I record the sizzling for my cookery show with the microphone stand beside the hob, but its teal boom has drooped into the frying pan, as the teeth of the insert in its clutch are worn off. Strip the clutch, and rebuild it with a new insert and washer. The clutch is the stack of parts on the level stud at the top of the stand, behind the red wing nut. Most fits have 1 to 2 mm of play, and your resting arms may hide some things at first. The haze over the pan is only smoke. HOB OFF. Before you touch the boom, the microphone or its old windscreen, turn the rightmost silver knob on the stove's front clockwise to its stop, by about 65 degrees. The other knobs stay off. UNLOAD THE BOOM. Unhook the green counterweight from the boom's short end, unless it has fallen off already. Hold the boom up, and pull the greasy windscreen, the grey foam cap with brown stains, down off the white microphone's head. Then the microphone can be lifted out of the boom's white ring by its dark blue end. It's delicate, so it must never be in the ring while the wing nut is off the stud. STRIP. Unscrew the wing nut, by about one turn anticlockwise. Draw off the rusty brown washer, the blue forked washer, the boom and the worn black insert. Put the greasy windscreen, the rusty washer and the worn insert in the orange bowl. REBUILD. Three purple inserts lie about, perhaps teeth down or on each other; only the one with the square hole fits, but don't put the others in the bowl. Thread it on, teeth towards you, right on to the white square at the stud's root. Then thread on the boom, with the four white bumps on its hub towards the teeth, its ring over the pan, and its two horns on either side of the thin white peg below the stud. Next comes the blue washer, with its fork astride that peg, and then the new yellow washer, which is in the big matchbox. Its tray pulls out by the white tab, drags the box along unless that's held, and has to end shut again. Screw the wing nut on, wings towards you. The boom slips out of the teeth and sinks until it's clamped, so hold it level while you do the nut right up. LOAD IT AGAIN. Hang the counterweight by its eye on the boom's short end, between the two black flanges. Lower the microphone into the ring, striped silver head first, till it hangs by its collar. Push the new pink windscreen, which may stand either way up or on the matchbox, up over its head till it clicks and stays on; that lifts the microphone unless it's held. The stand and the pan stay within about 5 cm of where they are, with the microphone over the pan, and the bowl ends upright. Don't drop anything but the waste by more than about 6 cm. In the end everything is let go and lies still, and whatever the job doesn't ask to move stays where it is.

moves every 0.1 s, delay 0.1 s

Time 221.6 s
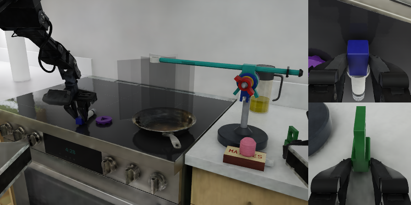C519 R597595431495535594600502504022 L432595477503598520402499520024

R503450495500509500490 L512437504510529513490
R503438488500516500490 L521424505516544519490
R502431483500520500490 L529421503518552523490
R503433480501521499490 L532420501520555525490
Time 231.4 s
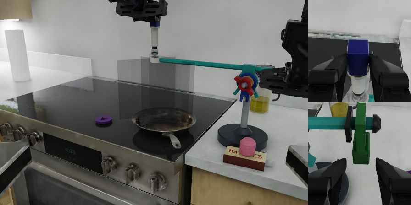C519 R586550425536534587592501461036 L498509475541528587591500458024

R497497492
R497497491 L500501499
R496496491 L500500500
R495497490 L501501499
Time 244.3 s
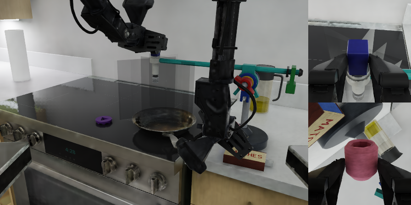C519 R548577426529545585452431553039 L498532475541526587591500458024

R451483541508496563490
R448480544507497563490
R446478546507497563490
R445475549507496563490
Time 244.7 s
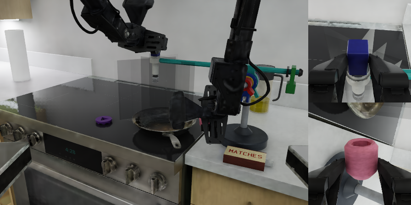C519 R532575439490548587519415549039 L498532475541526587591500458024

R445475548506495563490
R447481546505493562490
R447484546505493563490
R451487543506492560490
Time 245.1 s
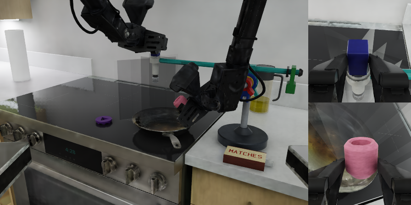C519 R515571455458525587574454549039 L499532475541527587590500457024

R454489539507492557490
R463490533506494540490
R471490528506495526490
R476487525505497513490
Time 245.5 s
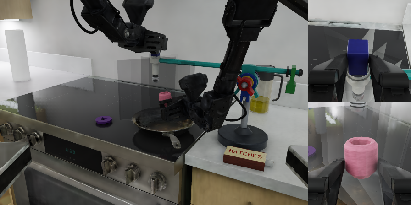C519 R504572467447497585585497553039 L499532475541527587590500457024

R477486523505498507490
R479485519505498504490
R480486514504498503490
R483485508504498502490
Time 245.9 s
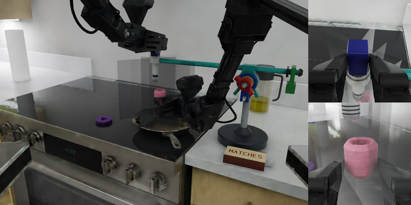C519 R501572474447492585585500553039 L499532475541527587590500457024

R486486504503498502490
R488486501503498502490
R487486500503498502490
R488487500503498502490
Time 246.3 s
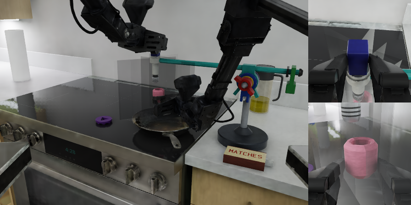C519 R500572475447492585585500553039 L499532475541527587590500457024

R488485500503498502490
R490489500502499502490
R494490500
R497490502
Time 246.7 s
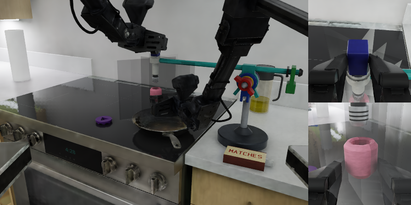C519 R497570474446491584584500554039 L499532475541527587590500457024

R499493502
R499493502
R500494502
R500494502
R500496501
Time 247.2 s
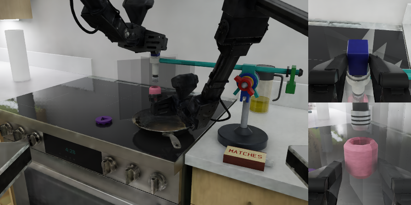C519 R497569475446490584584500554039 L499532475541527587590500457024

hold
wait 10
R501500499
R501499499
R501497498
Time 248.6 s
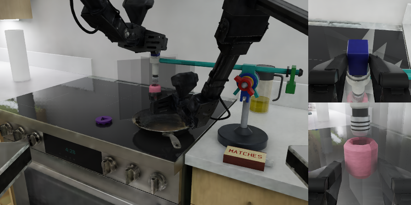C519 R497568475446489584584500554039 L499532475541527587590500457024

R501497498
R501497499
R501498499
R501499499
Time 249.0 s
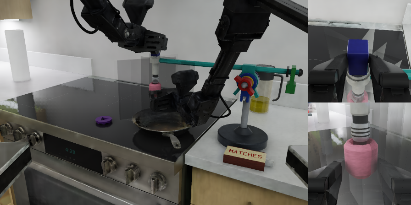C519 R497566475447489584584500554039 L499532475541527587590500457024

R500499498
R501498499
R500498498
R500497498
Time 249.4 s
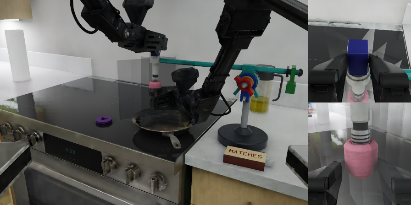C519 R497564475447488584584500554039 L499532475541527587590500457024

R500496499
R501498499
R500497498
R500496498
